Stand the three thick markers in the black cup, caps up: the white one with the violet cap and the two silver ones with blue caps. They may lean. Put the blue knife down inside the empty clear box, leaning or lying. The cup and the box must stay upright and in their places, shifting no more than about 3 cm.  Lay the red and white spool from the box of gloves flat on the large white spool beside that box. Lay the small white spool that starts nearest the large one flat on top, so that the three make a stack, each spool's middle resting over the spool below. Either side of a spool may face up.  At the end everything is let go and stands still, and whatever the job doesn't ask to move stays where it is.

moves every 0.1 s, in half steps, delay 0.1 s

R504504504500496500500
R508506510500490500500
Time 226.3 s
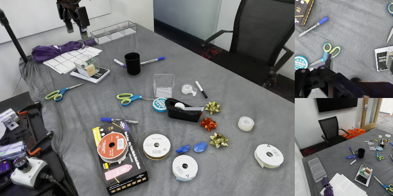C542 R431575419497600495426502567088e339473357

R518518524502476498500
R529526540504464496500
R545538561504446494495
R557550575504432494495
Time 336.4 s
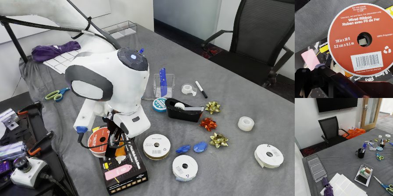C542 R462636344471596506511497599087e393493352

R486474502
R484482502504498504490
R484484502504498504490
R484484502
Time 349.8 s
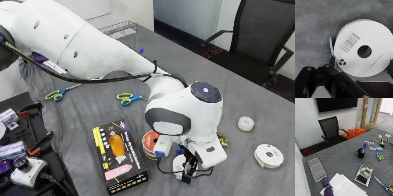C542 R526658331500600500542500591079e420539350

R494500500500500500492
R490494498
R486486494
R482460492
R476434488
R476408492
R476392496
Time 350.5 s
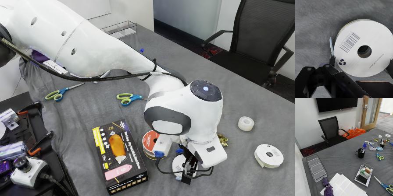C542 R526655330501600499542501591079e420537350

R474406500
R472426504
R474456504
R476478504
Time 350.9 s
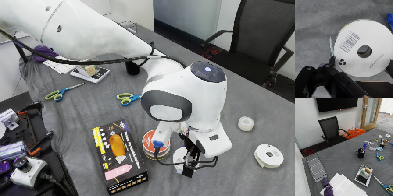C542 R526642329502600499542500591079e417528350

R478490504
R480494504
R484492504
R488488502
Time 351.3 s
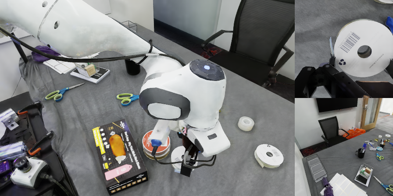C542 R524642329500600500542500591079e417527351

R494488502
R496492502
hold
hold
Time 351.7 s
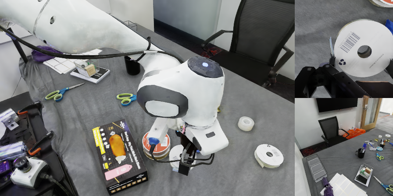C542 R523640329500600500542500591078e416524351

R504504502
R506504502
R506504502
R506502500
R506502500
R506502500
R506502498
R506502498
R506502498
R506502498
R504504498
R504504498
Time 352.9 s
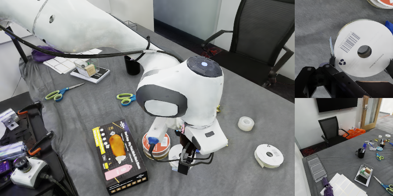C542 R522640330500600500542500591078e416524351

R504504498
R504504498
R504502498
R504502498
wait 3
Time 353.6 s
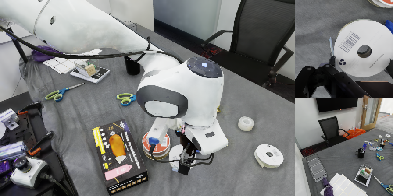C542 R523641330500600500542500591078e416524351

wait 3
R492498506
R488498510
R474496528
R457496543
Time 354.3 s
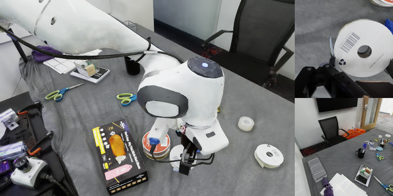C542 R523641330501600500542500591078e416524351

R433492569
R411484589
R394476598
R384470602
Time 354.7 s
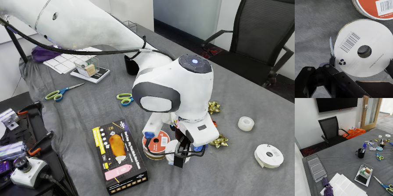C542 R519643338501600500540500591078e415521354

R391484584
R403500564
R423512535
R444520515
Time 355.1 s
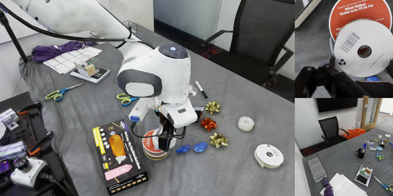C542 R509643351500600500540500592078e410512360

R460516505
R470512504
R478504504
R482500504
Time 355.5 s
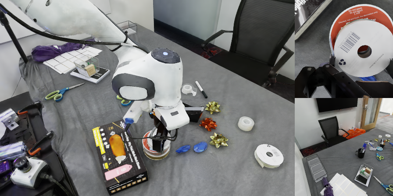C542 R505646351500600500540500592078e410511360

R484498504
R484498504
R484498504
R482498504
R482498504
R484498504
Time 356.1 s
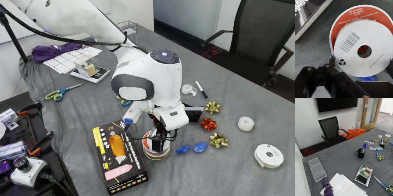C542 R505646351501600499541500591078e410511360

R484498506
R488498506
R492498504
R498498504
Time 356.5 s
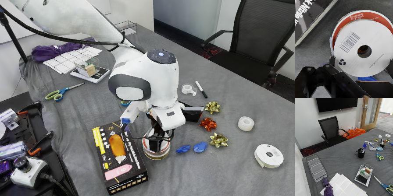C542 R503646351500600500542500591078e409510360

hold
R504498502
R504498500
R504498500
R504498500
R504498500
R504498500
R504498498
R504498498
R504498498
R504498498
R504498498
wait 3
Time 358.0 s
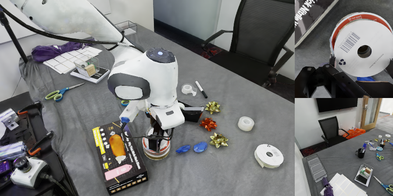C542 R503646352501600500542500591078e409509360

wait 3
R500502498498500502514
R500500498498500502510
R500500498498500502510
hold
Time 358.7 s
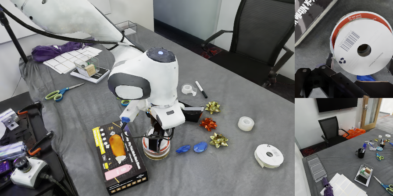C542 R503646352501600500542500591087e409509360

R498494500
R498486500
R498464500
R498442500
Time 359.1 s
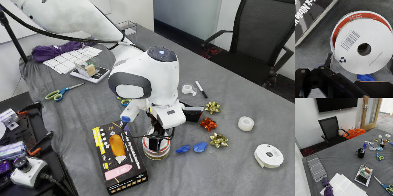C542 R503645352500600499542500591089e408509361

R496410500
R494388500
R492384500
R488390500
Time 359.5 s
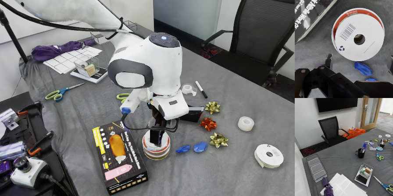C542 R505634352500600500542500591089e405505361

R486420500
R484446500
R484474498
R484492498
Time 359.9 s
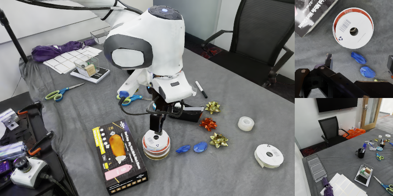C542 R505622352500600500542499591089e401499361

R484500496
R484500496
R484500496
R486500496
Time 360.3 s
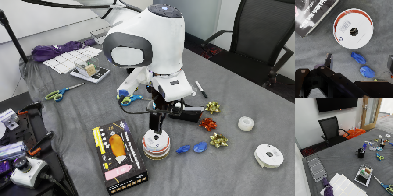C542 R505621352500600500542500591089e400499361

R490496498
R494494500
R498496500
hold
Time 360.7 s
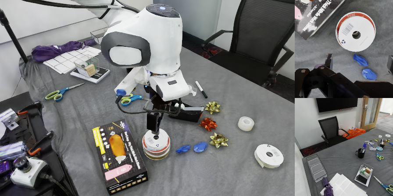C542 R503621352499600499542501591089e399498361

R504500498
R506502498
R506504500
R506504500
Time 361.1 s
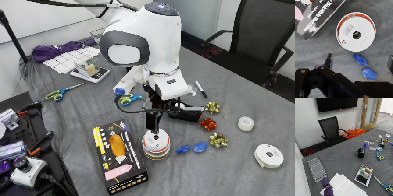C542 R502620352499600499542501591089e399497361

R504504500
R504504500
R504502500
R502502500
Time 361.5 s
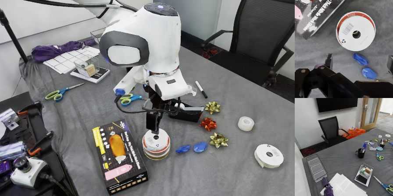C542 R503620352500600499542501591089e399497361

R502504500
R502502500
R502502500
R502502500
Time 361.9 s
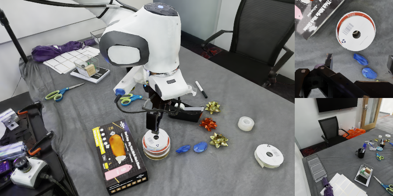C542 R503620352500600499542501591089e399497361

R502502500
R502502500
hold
hold
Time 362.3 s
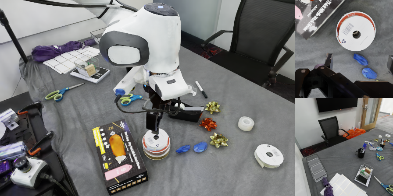C542 R503620352500600499542501591089e399497361

hold
hold
hold
hold
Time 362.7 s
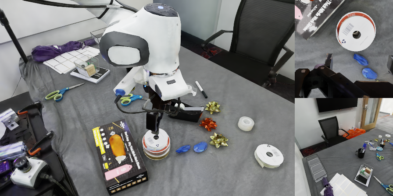C542 R503621352500600499542501591089e399497361

done
